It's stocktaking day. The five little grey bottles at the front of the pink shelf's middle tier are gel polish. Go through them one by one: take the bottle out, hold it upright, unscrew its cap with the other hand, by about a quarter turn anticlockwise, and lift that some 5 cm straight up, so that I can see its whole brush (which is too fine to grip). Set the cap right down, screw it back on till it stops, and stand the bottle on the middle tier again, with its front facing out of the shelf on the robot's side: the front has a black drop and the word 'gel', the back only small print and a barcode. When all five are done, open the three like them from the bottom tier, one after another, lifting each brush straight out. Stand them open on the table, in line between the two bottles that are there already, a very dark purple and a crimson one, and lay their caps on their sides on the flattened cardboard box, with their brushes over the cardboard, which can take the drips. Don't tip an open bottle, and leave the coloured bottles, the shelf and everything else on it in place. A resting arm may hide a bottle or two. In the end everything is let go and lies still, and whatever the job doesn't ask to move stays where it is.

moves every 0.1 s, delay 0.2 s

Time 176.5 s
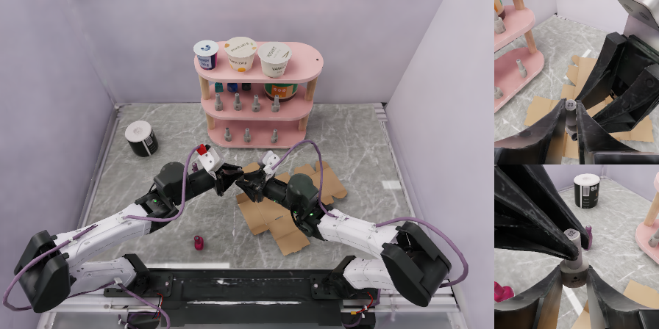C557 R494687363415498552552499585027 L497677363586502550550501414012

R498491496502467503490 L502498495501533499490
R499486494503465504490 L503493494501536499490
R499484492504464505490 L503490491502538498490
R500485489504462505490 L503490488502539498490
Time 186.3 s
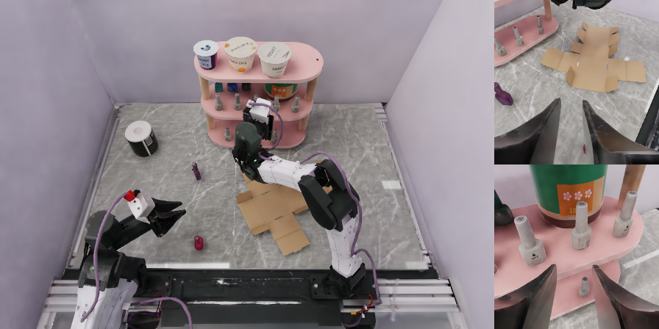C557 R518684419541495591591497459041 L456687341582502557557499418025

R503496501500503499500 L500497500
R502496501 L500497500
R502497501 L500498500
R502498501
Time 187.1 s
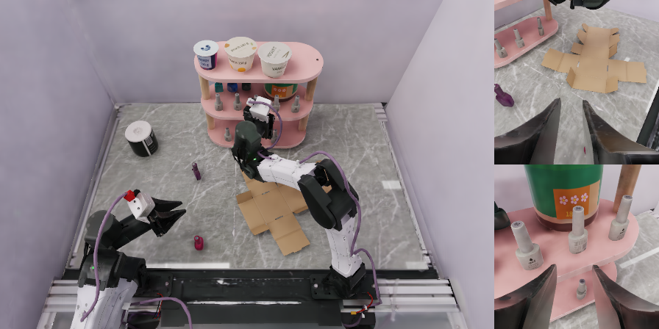C557 R519683420544494590590496456041 L457687341582501557557500418025

hold
R501500503
R504500507
R509502516
R514505524500499501500
R514510531
R512515533499497500500
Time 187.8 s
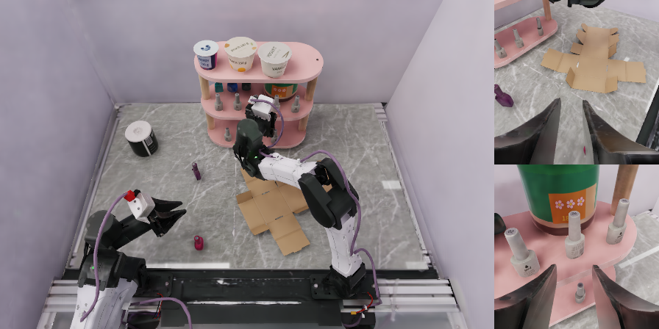C557 R522683422546494589589497454041 L457687341583501556556500417025

R505516527499496500500
R500515520498495500500
R495510511498495500500
R493504506499495500500
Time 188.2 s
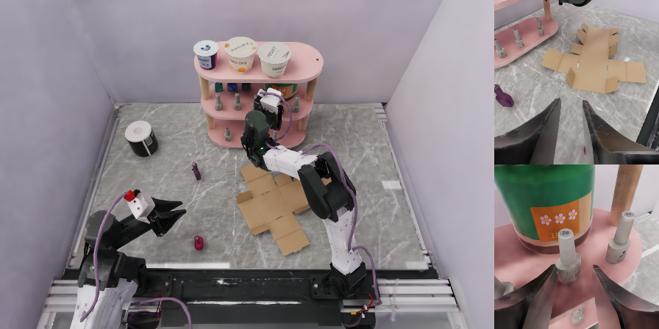C557 R528686430548494587588498452041 L457687341582501557557500417025

R493501503500496501500
R494502502499496500500
R495503502499496500500
R495503502499496500500
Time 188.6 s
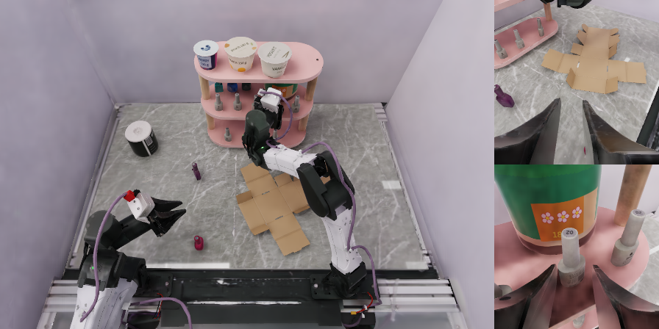C557 R528687432547494588588497453041 L457687341582501557557500418025

R496502501499497500500
R498502500
hold
hold
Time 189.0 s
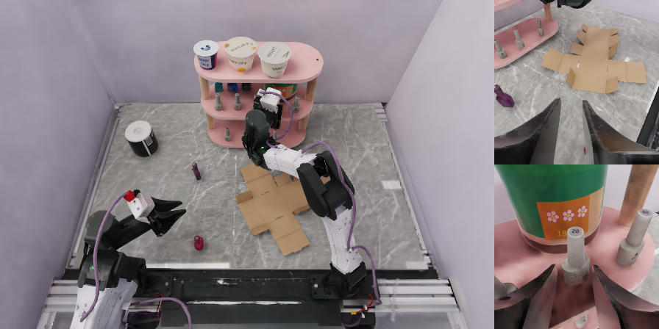C557 R527688433544495589590497455041 L457687341582501557557500418025

hold
hold
hold
hold
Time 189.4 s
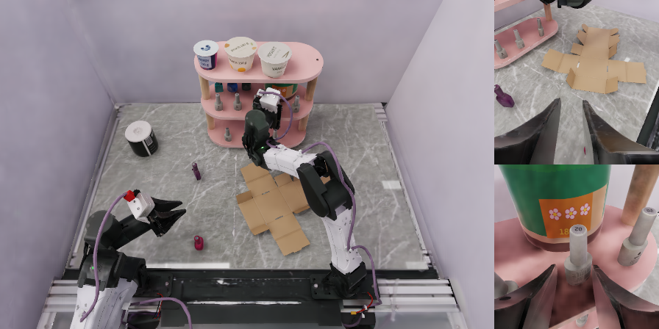C557 R526688433544495590590497456041 L457687341582501557557500418025

R501499499500500500460
R502499498500500500460
R503499498500500500474
R504499498500501500476
R504493498500501500476
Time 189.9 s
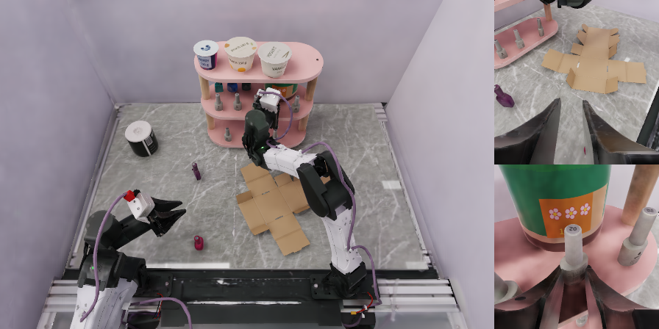C557 R526688433544495590590497456025 L457687341582501557557500418025

R503487498500500500476
R503481496
R502475494
R495473481
R488471468502501502490
R481471452504496503490
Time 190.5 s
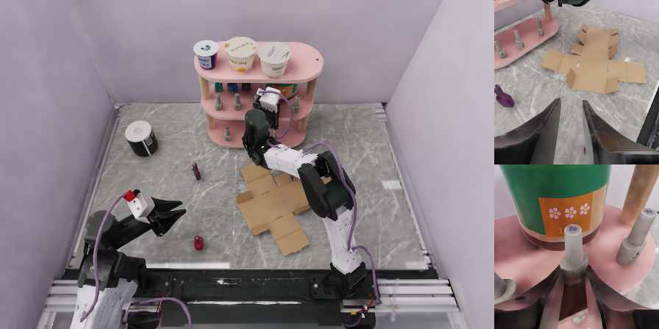C557 R527688433543497590590494457025 L457687341582501557557500418025

R473475439503491502490
R474482438503477502490
R478483444504467504490
R481485451504457505490
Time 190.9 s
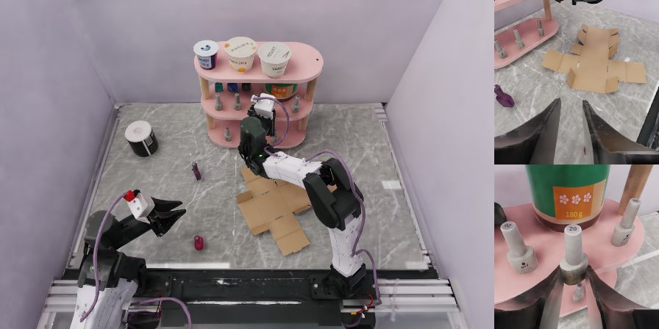C557 R520685420536498593593492464025 L457687341582501557557500418025

R476484456505450507490
R469485458505445508490 L501499501500501500500
R466489457504442507490 L502499503
R464491455504440506490 L512491513501511499500
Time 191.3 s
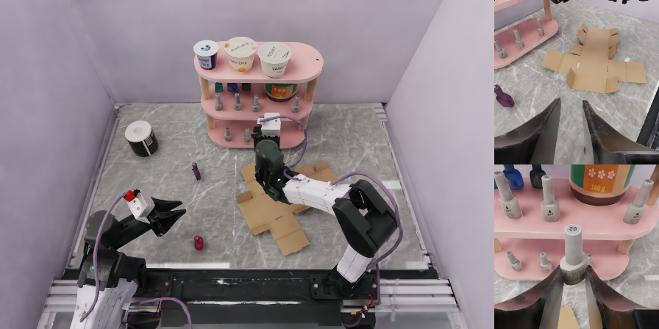C557 R517685404499501600600492501025 L457687341582501557557500418025

R461491451504439506490 L521483523502520498500
R460491447504438505490 L535470538504533496500
R460491443504437505490 L544457544507543493500
R462490440505436505490 L549445544513549490500
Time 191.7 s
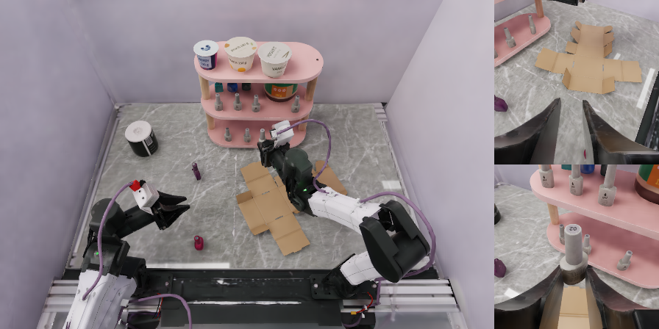C557 R512687394450502587587498550025 L460687346587505549549494413025

R465489437505436505490 L549439538517551488500
R467490435506436505490 L544445517518545490500
R469496436505436504490 L539453502517539492500
R474494443506442504490 L535471490513529496500
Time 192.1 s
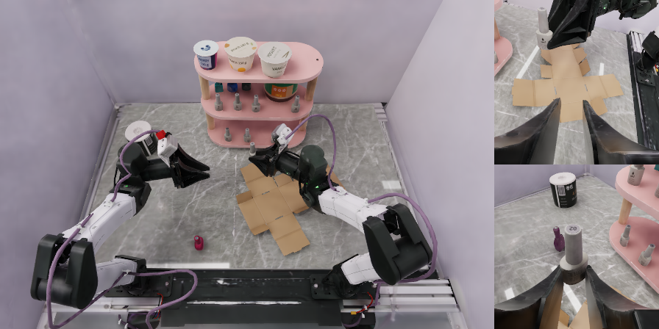C557 R503687381412501547547503588025 L476680366599498512511486402025

R479486451508448505490 L528487481508519499500
R488482465509463505490 L517492478505511500500
R493483476509475504490 L510493486503506500500
R497487487508486503490 L503496493
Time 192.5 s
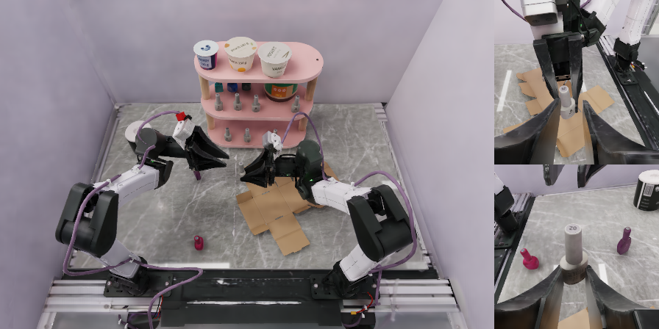C557 R495690367400498497497507600025 L489672366598493481481497402025

R497490494506492503490 L500498497
R497492499505496502490 L499498497
R496493502504498502490 L499498497
R496494503504499502490 L499499497
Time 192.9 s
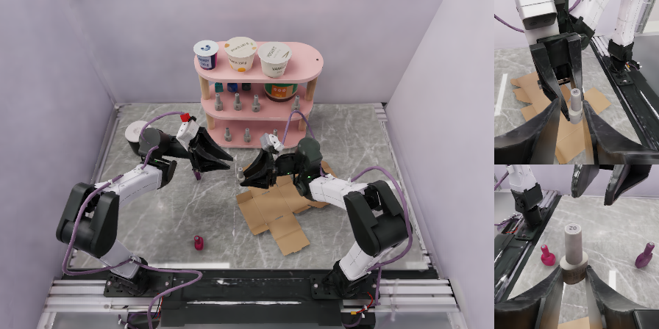C557 R494688362402496481481504598025 L491671364597493478478498402025

R496495504503500502490 L499499497
R497498502 L499499497
R498499500 L499498497
L499498497
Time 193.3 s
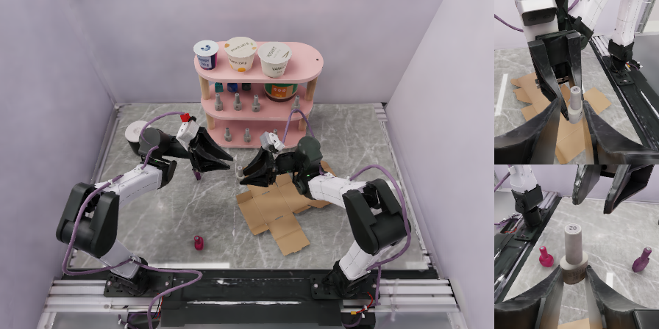C557 R494686363402495480480500598025 L491671364597493478478498402025

L499498497
L499498498
hold
hold
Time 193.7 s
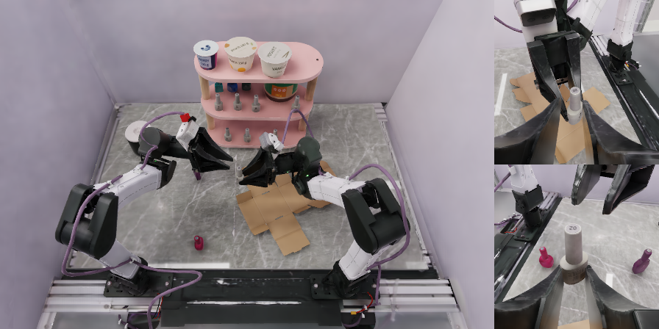C557 R494686363402495479479500598025 L490670364597493478478498403025

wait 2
L502501499
L504501498
L510501496
L514500495
L518503497
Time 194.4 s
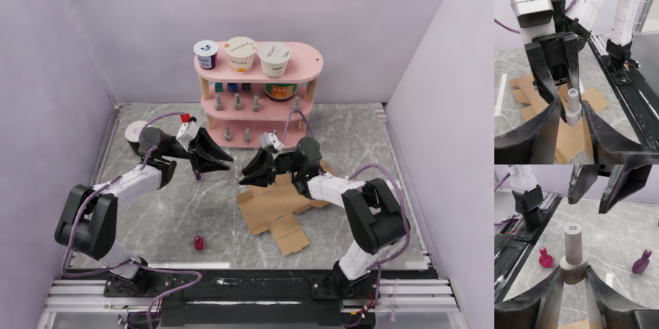C557 R493686363402495480480500598025 L491670363597493477477499403025

L519505500500497501500
L516511504500496504500
L512515506501496506500
L507517506500496506500
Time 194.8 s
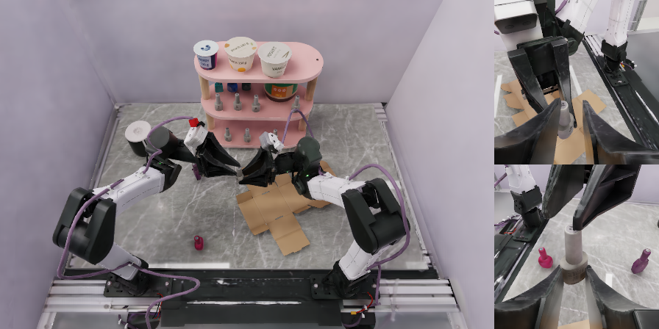C557 R493686363402495480480500598025 L496671360596494474474499403025

L504519506499497506500
L503518506497497505500
L503517505496498505500
L502514505495498504500
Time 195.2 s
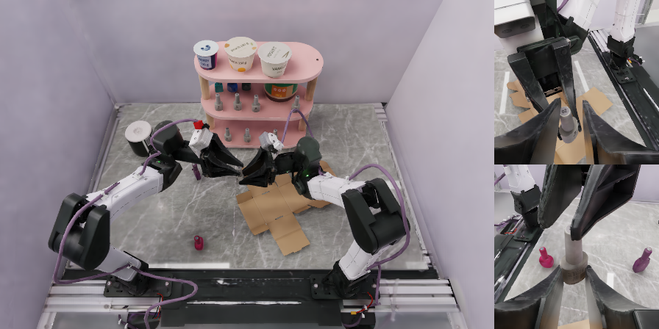C557 R493687363402495480480501598025 L498672360597498476476503403025

L502509505497499502500
L502506505
L502504504
L502504504
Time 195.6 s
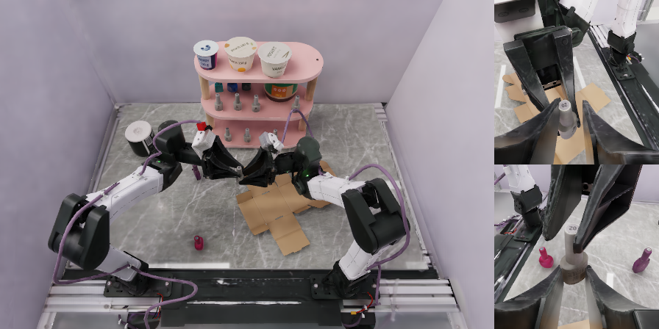C557 R493686363402495480480501598025 L498675360597501477477499403025

L501503504
L501502503
hold
L500498501
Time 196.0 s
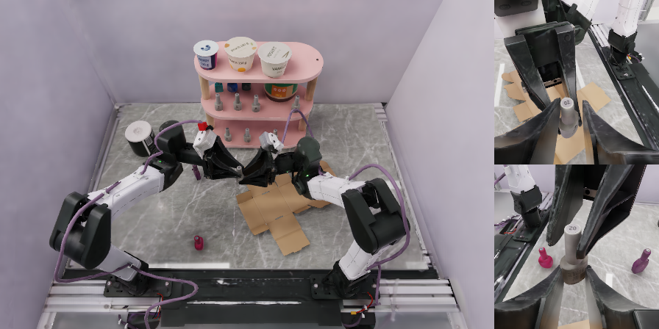C557 R493686363402495480480500598025 L498676361597501477477498403025

L500498501
L500498501
hold
hold
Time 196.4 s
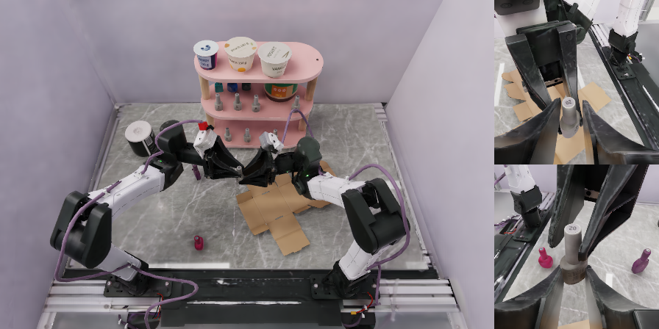C557 R493686363402495480480500598025 L498676361597501477477498403025

hold
L500500500500500500474
L500500501500500500474
L500500501500500500484
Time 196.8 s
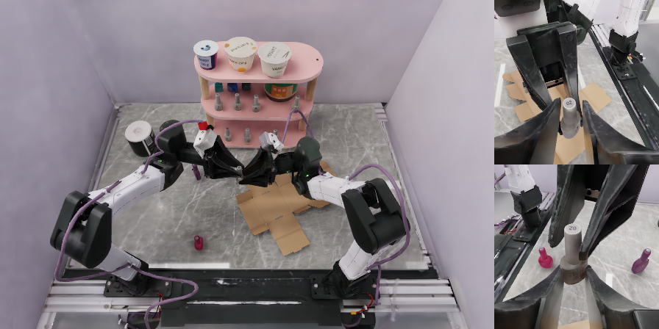C557 R493686363402495480480500598025 L498676361597501477477498403021

L500500501500500500488
R500500500500503500490 L500500501500497500488
R500500501500506500490 L500500501500493500488
R500500501500515500490 L500500502500484500490
R500501501500524500490 L500500502500475500490
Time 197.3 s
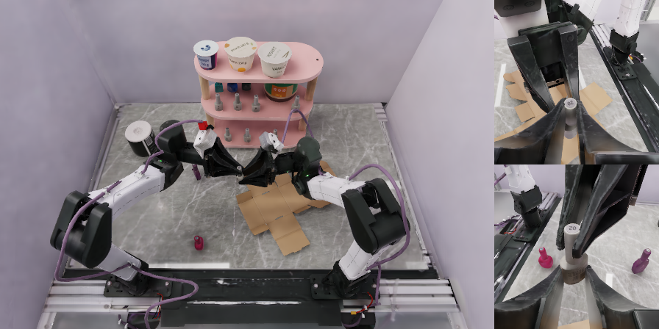C557 R493686363402495480480500598025 L498676361597501478478499403013

R500503499500530499490 L499502501499468501490
R499505502500533499490 L498504504498464501490
R499508507499535498490 L498507510498461501490
R499512510498537498490 L497511513497459502490
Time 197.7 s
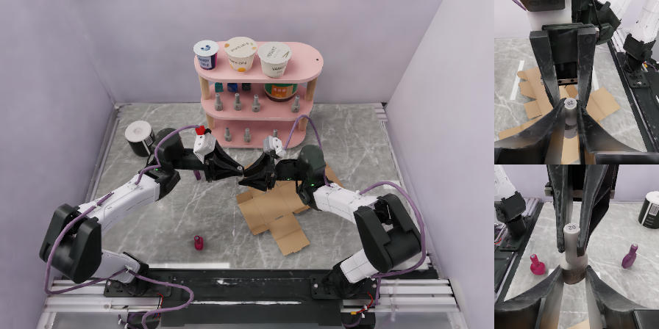C557 R494684362400494500500499600025 L499674360600500495495501400013

R499514509497536497490 L497513513496460502490
R499514507498534497490 L496513510497463502490
R499513505498525497490 L496511507498471502490
R499512503499518498490 L496510505498478502490
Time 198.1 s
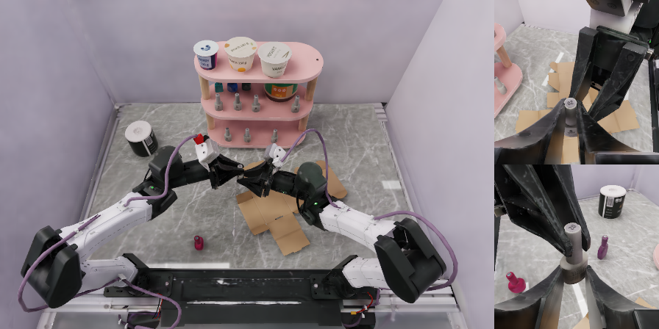C557 R495684363407494536536499593025 L498673363595500531531500405013

R499510501499509498490 L496504503499487502490
R499509498500503498490 L496498500499493501490
R498507496 L496486498
R498505496 L497474497
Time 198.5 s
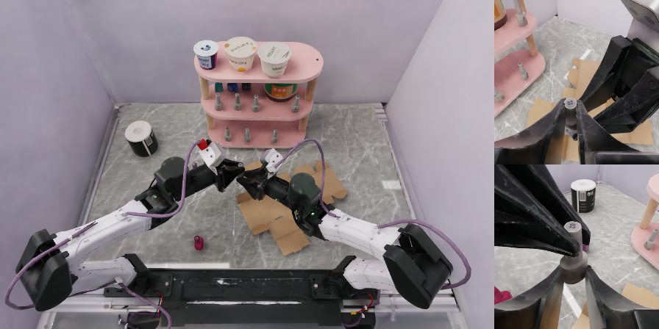C557 R495685364416496554554500584025 L498675365586503551551500414013

R498504496 L497466496
R498504496 L497464496
R499503497 L496475495
L496486495
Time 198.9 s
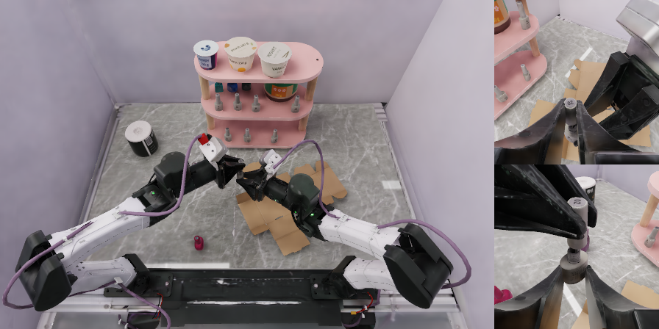C557 R495686364416497554554499584025 L498669365586503552552500414013

L496494495
L497495495
L497492495
L497490496
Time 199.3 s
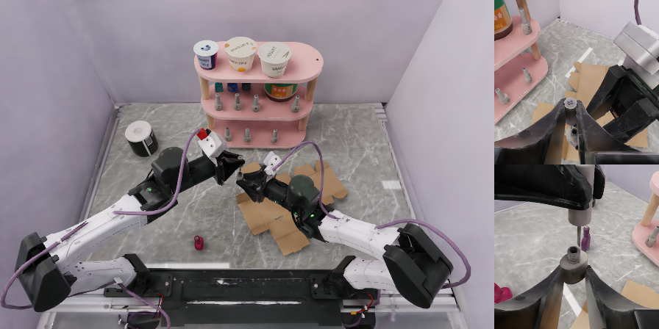C557 R495687363416497554554498584025 L498666365585504552552500414013

R500502501 L497490496
R500503501 L498492498
R500503501 L499496499
R500503501
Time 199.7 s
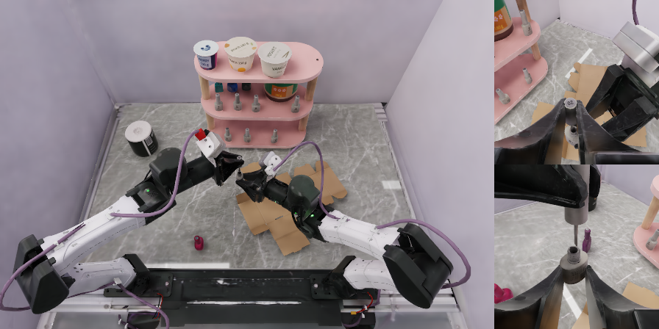C557 R495686363415496553553498585025 L497664364585503552552500415013

R500503501
R500502501
R501502501
hold
